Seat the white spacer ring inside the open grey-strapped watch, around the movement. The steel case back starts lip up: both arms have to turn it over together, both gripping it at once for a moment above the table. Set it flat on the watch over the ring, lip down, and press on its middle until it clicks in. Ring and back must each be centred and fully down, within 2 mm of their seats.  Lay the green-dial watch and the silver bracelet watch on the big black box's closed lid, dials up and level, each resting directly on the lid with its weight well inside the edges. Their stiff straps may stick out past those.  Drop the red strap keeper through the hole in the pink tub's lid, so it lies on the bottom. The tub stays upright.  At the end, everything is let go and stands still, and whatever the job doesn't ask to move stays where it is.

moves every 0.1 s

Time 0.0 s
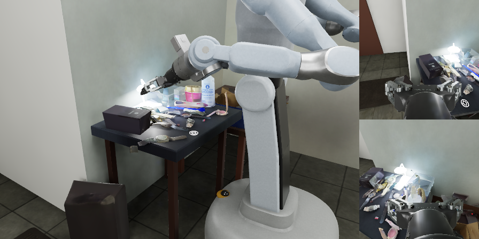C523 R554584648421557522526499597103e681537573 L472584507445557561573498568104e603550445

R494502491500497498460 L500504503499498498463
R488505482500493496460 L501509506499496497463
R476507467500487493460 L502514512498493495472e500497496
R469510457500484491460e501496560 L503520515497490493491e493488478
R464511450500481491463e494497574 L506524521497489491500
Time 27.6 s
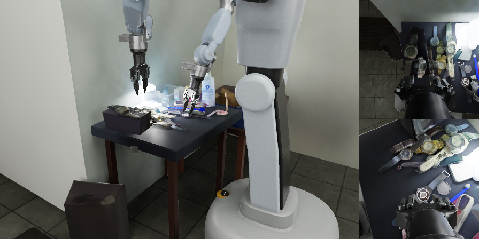C523 R507645605472595485451500587051e568506660 L456606565501600500556499583047e467487485

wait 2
R499489501
R498478501
R493480505503493497500
R488489508505486494500
R481495515508482493500
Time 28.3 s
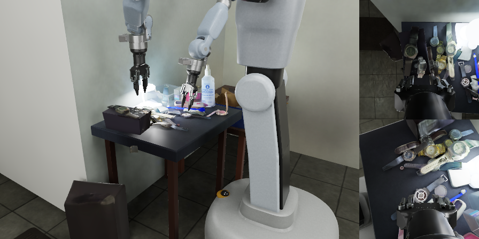C523 R505639607481597486439500580051e563498657 L456606565501600500556499583047e467487485

R480499520509481493500e456475473
R478499520509481493500e454476467
R477499522510481493500
R480499520509484494500
R483499517507486495500
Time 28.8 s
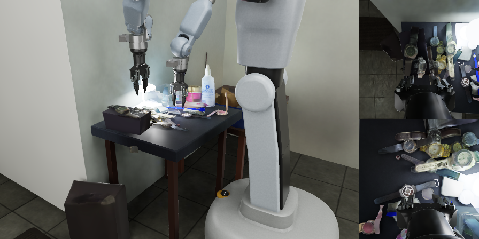C523 R496639615497600496417500555051e545490644 L456606565501600500556499583047e467487485

R488499512505491496500
R491499508503495498500
R496499504
R498499502
hold
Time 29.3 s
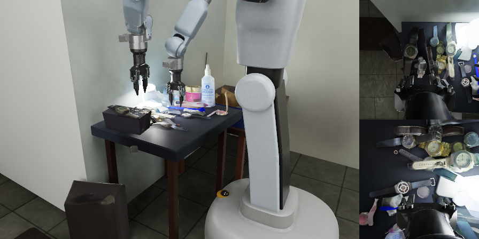C523 R494639617500600499413501550051e541490640 L456606565501600500556499583047e467487485

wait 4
R500509500
R500518500
R501520500
R500517501
R499512501
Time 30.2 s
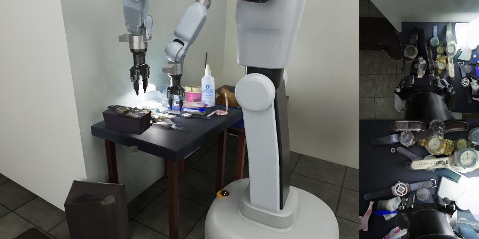C523 R493646617500600499413501550051e539495638 L456606565501600500556499583047e467487485

R500508500
R500506500e503509503
R500506500e503509503
R501504500
R501502501
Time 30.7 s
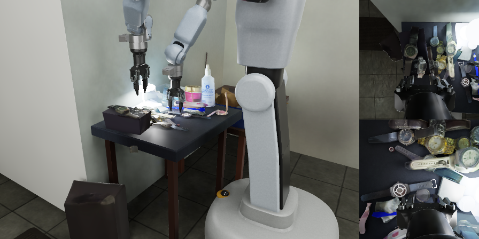C523 R493648617500600499413500549051e540498639 L456606565501600500556499583047e467487485

R502502500
R502502500
R502502500
R501502500
R501502500
R502502500
R502502500
R502502500
R502502500
R502502500
R502502500
R502502500500500500488
R502502500500500500488
R503502500500500499491
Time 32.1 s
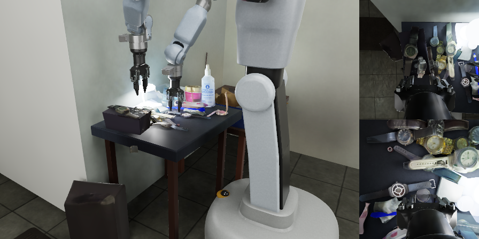C523 R492648618499600500413499549044e540498639 L456606565501600500556499583047e467487485

R504502499
R504502499
R504502499
R504502499500500499506
R504502499
R504500502
R505498505
R505494505
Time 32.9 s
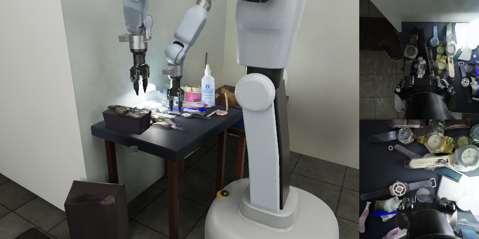C523 R493648618500600499413501549044e540498639 L456606565501600500556499583047e467487485

R503490503
R500492500
R500497500
hold
hold
R500489499496501502509 L501498502502500499510
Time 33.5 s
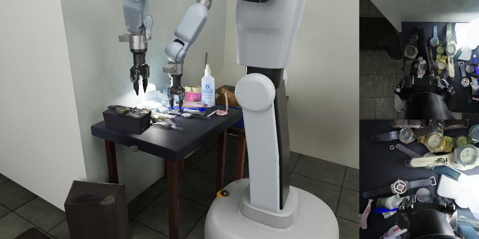C523 R494646619500600500413501549044e540496640 L456606565501600500556499583047e467487485

R500479499492501504500 L503496503504500497510
R499473500491501505500 L506493505507499495507
R499473497490501505500 L509490508510499494500
R500473495490501505500 L512487510513499492500
R500474497490501505500 L514486511515499490500
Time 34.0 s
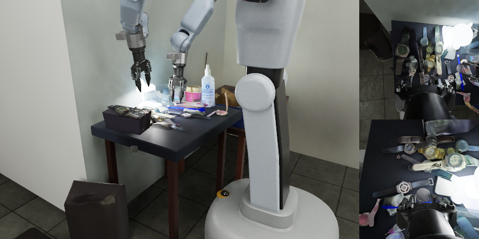C523 R494633619492598482414502551044e552487650 L461601570512598518554478581056e468487476

R501474495489501505500e530493521 L514486510516499489500
R501474496489501505500e531495521 L515486511516499490500
R500474495489501505500 L514486510515499490500
R499473495490501505500 L515486510515500490500e504471498
R499473496490501505500 L510485508514499491500
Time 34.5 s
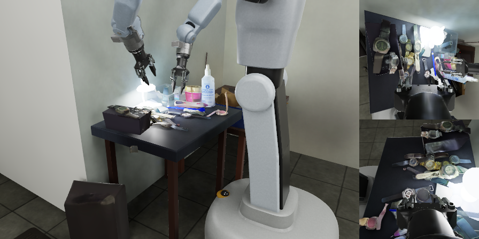C523 R495621617483592464415504552044e566484659 L469592576530584545546446570056e470483467

R500473495490501506500 L511486508514499490500
R500473496490501506500e531501514 L512487508515499490500
R501473496489501505500e531503513 L511487508515499491500
R499473496489502505500 L512487509515498490500
R500474496490502505500 L511488510515499489500e500511495
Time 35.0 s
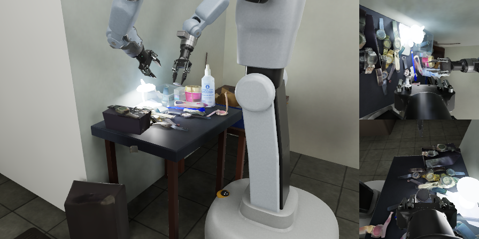C523 R496608615474582449416506553044e580484664 L476584582543561567532421552056e472485462

R500473495490501505500 L511488510515499489500e499511500
R500473496489501506500 L510491508515499490500
R499473497489501506500e525507507 L510492508515498490500
R500474497490502505500 L508492508515498490500
R499474496490502505500 L507491509515499490500e496516511
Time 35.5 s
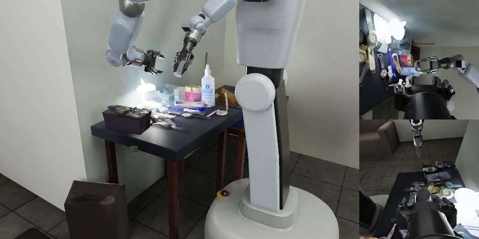C523 R496595613466568436416508554044e591486667 L482578586551531581515405527056e471495463

R501473496489501505500 L507492509515498490500e495515516
R501474497490501505500 L512492513514499490500
R500475498490501505500 L517490516514499490500
R499473497490501506500e519510503 L517488521516499490500
R500474499490502506500e520512502 L516489522516499490500
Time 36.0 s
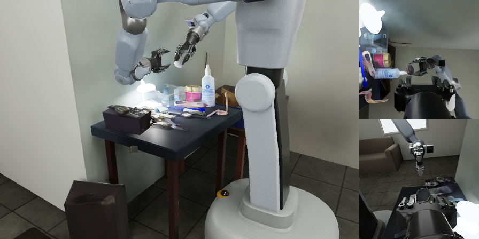C523 R497582611459552425416510553044e600488669 L489571595552497586496400499056e470506471

R500474499489502505500 L513496521515499490500e498530531
R501474497489501505500 L510497520514499490500e501533532
R500474498490501505500 L507501515511499492500
R500475499490502505500 L505501512510499494500
R499482500493501504500 L503500509507499496500
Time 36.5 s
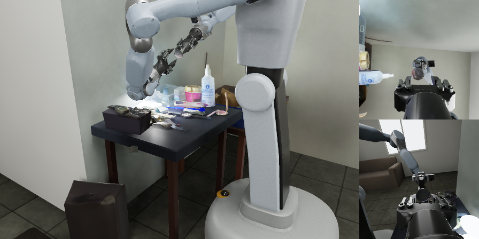C523 R497570609454533418416513553044e606491669 L494569603549471582481404478056e470520483

R500489500496501502500 L502501506504499498500
R499493500e506505500 L498500502
R499496500e505505500 L499500502
hold
hold
